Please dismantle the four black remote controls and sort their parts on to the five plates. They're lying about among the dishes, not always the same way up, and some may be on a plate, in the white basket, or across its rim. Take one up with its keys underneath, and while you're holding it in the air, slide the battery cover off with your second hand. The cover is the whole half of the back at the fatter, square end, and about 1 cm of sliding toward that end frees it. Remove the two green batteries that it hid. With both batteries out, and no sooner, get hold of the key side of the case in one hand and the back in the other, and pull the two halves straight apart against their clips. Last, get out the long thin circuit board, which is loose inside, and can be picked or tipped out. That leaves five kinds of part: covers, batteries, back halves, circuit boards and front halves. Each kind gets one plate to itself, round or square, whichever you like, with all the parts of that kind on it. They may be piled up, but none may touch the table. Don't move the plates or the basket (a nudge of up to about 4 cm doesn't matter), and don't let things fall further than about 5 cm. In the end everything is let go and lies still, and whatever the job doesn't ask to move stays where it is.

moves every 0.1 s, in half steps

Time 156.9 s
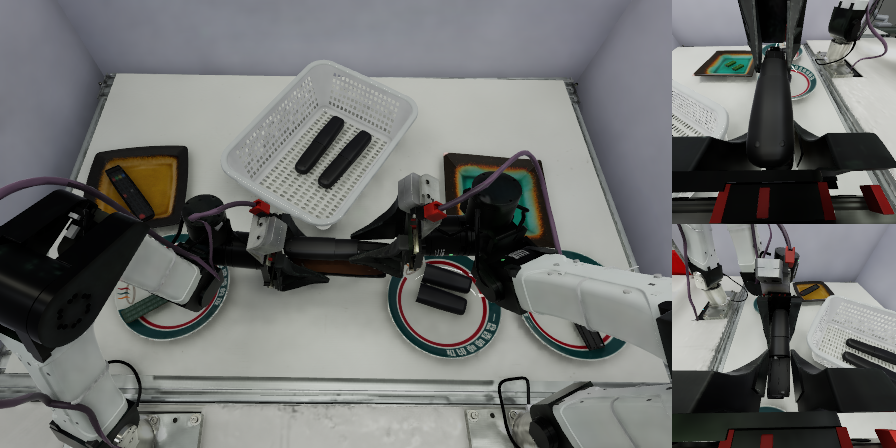C562 R509640312401509505505498600032 L500657311600505492492500400035

R500504503
R500504503
R500504503
R500504503
R500504503
R500504503
R500504503
R500504503
R500504503
R500504503
R500504503
R502504501
hold
R528494497491502498490
R553486494481500498490
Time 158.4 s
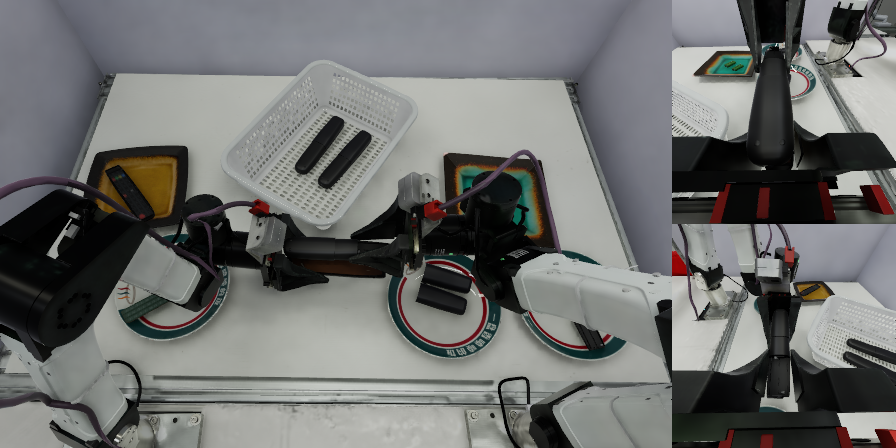C562 R510640312401509504504500600032 L500657311599505491491500400035

R581482495482506496490
R595478496487510497490
R580480476491502498490 L499500504
R570496463491502498490 L478502505490486500490
R570510463491508498490 L453502504480476500490
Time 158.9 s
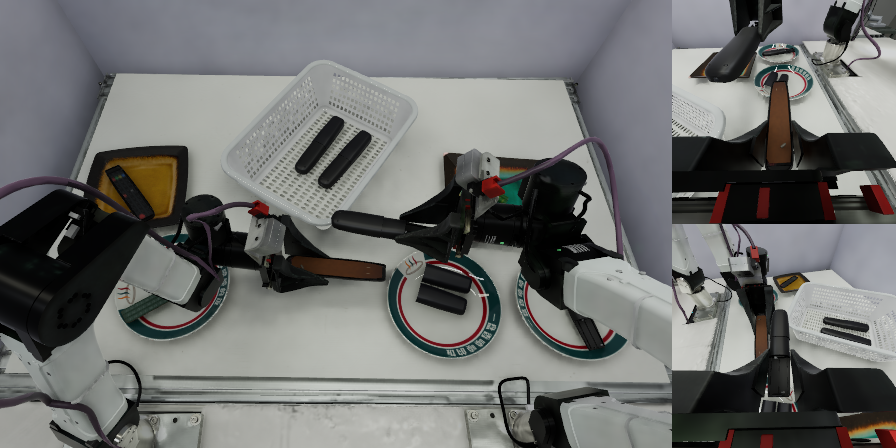C562 R529635319403512523524503597032 L499657310599505490490499400035

R560516463491508498490 L448502502474474500490
R562526460490512500490 L440500501470470499490
R562532457487514500490 L443490501471470498490
R555532457487512500490 L450486499477472497490
R556530458489516501490 L446482501477472497490
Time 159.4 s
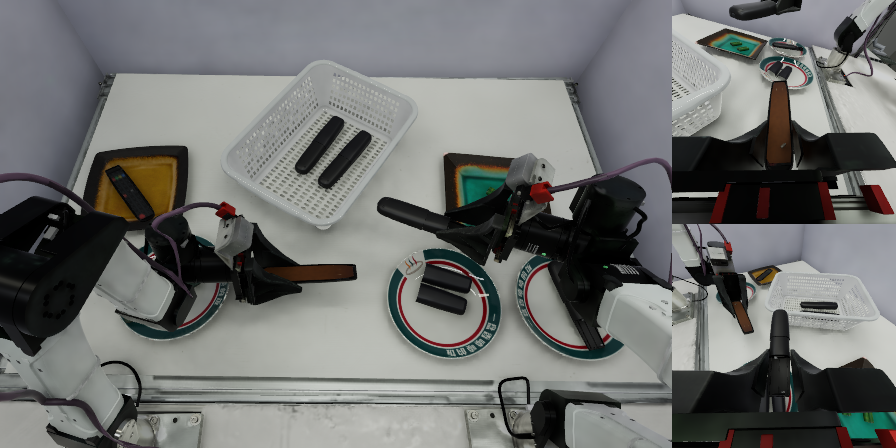C562 R545636320411515543543502590032 L487660308600505505506479402035

R559530457490518500490 L443480504475470496490
R552534457489516501490 L449484503477472497490
R553532458489518501490 L444486499474472497490
R553536458488518503490 L444488497471472498490
R546536458488516503490 L450490496474474497490
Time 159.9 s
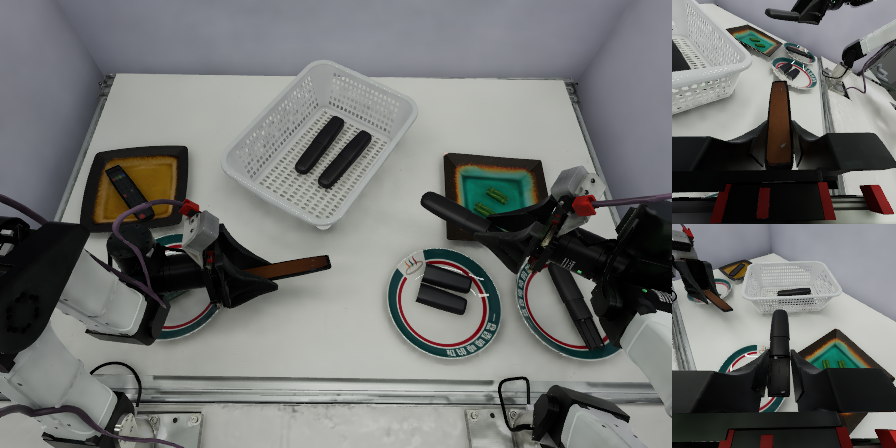C562 R561637320424518562563501577032 L476658308598505521521466408035

R547538456488518503490 L445496492468474498490
R547538453489518504490 L443502488464474497490
R539536454489516504490 L448504485466478498490
R540538453489516507490 L450504483464478497490
R538538451489518507490 L453508478462480496490
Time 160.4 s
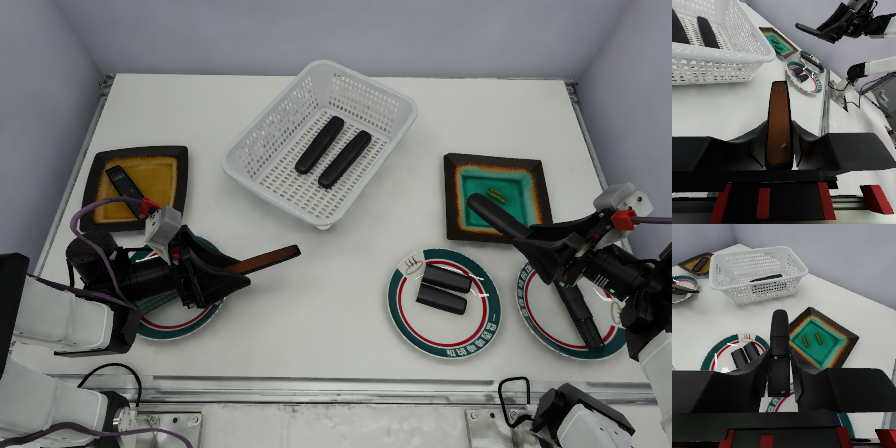C562 R577640317441522578579499561032 L465656309593508536535453419035

R529536454491514508490 L462512477465484496490
R530534452493516509490 L462514477467484497490
R528534451494516508490 L466514476468486498490
R520532455494514511490 L473512476474490497490
R523532455495516509490 L469510478474490497490
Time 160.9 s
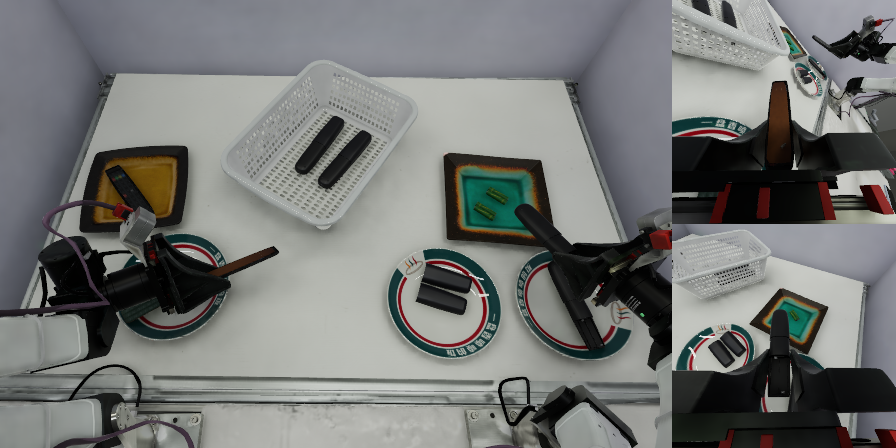C562 R592643312462526589592498540032 L457657307588514545544441432035

R522530456497518510490 L468510482474490497490
R511528460497512510490 L473506486480492497490
R519530459499518512490 L470498489481490498490
R521530460500520510490 L470500484480490497490
R513528464500516510490 L474496487482492496490
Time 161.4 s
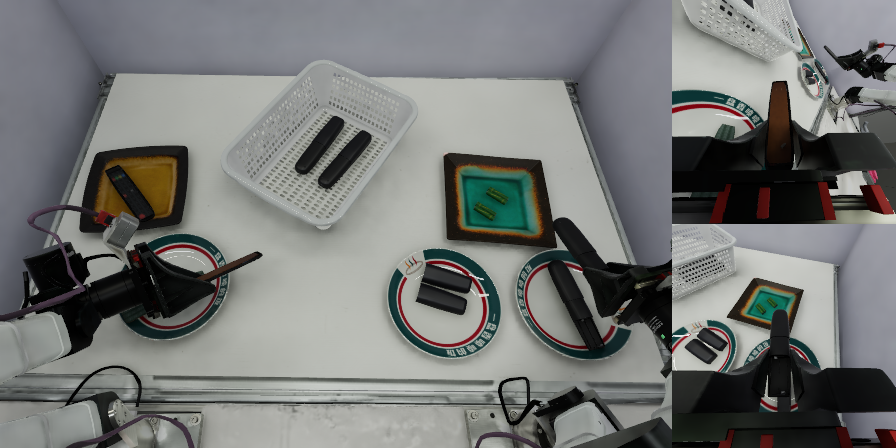C562 R605646306483528594598497519032 L450658306584519551549432445035

R518530464500520510490 L470496486481490495490
R521530463499522507490 L468498482478490495490
R511528470500518510490 L474496485482492496490
R520530468499522507490 L462496483478488495490
R524526470502522504490 L460500479472484496490
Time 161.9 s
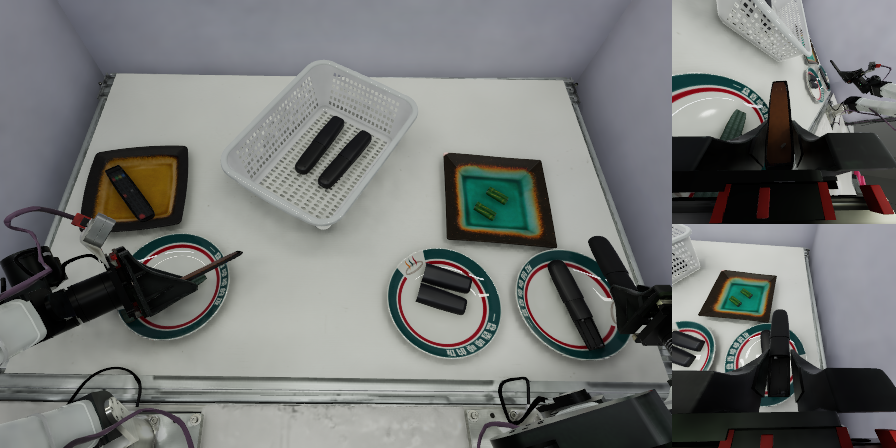C562 R615649299503531595600496498032 L443658305579524557553427457035

R514524476503518505490 L465500480474486495490
R498520486504510508490 L472502481467486490490
R477514500505496509490 L482506481462486483490
R469510506505492509490 L488508483456484475490
R465510508507490511490 L490508487455484470490
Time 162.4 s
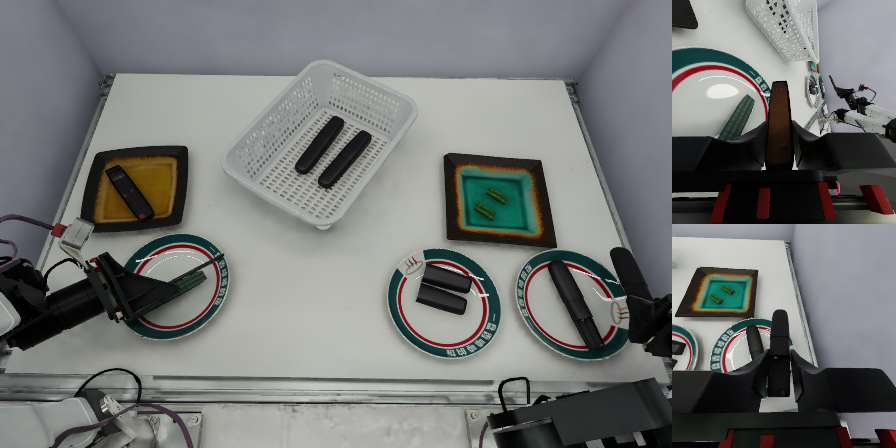C562 R620650296513532594599494488032 L437659304574529560551417477035

R464512507507490511490 L497504490453484466490
R464510507507490511490 L499502494453484463490
R467508507507490511490 L501500496453482463490
R474500507507492508490 L501500498454482461490
R479498507505492507490 L500500500453482460490
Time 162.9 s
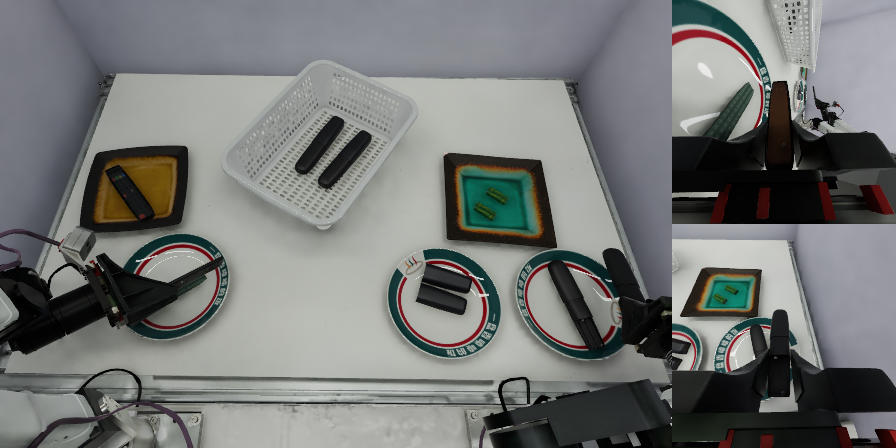C562 R618652296511531594599497489032 L436661303575529560533406504035

R483500505503494505490 L500502500453482460490
R490500503 L499498502453480463490
R494502501 L499496504453478466490
L502490507450478470490
L506488505447478474490
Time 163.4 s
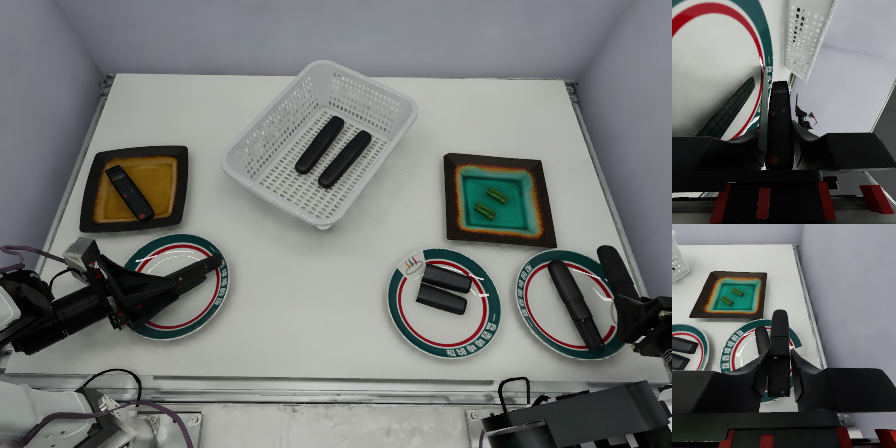C562 R616651296508530595600499491032 L436661304573530561513406531035

L510484503443476478490
L512482504442476480490
L513484503442476483490
L510488503442478483490
L510494500448480485490
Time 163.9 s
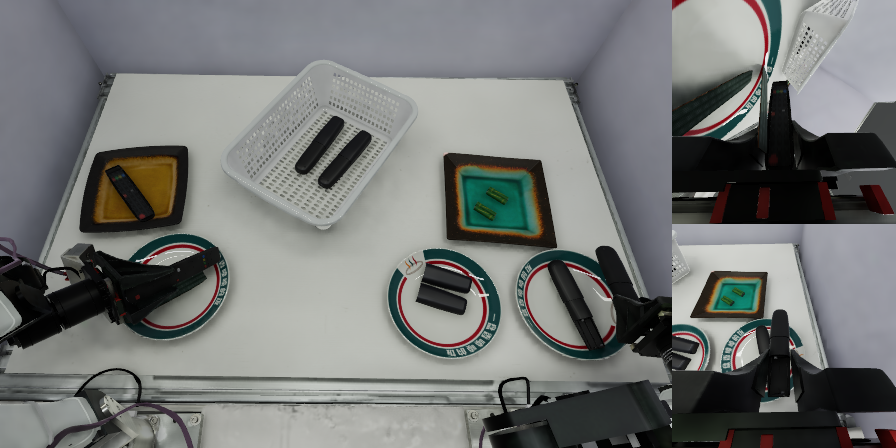C562 R616652296508530595600500491032 L436657306568541561500417555035

L511494499450480483490
L509490502450480486490
L506488502456482488490
L504490501468488492490
L502492501478492495490
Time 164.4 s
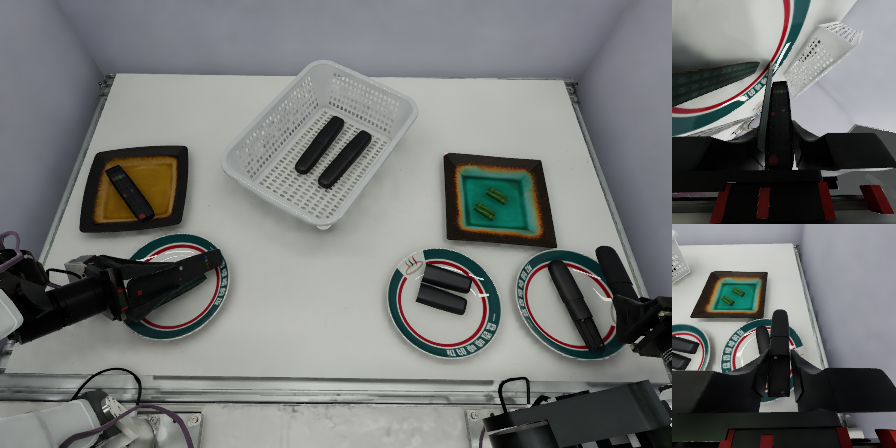C562 R616652296508530595600500491032 L437657307566549557489431571035

L501496498485496496490
L503496500491498498490
L502494501493498499490
L502494501
L500494500
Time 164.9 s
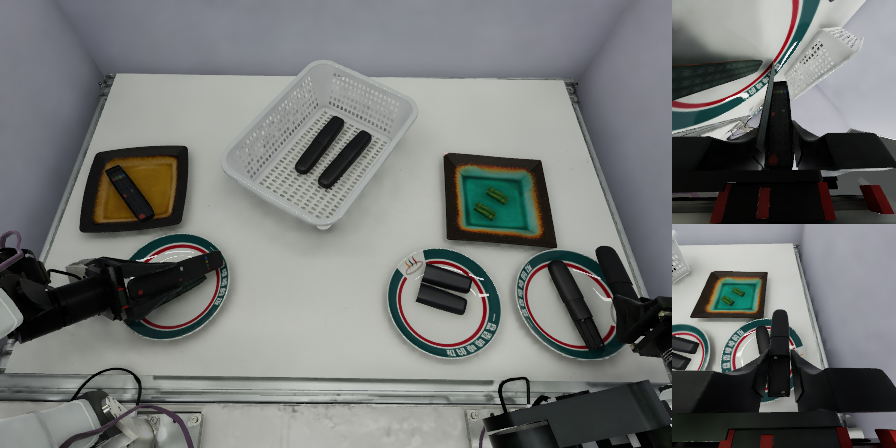C562 R616652296508530595600500491032 L437656307565551556487434574035

L500496500
hold
hold
hold
hold
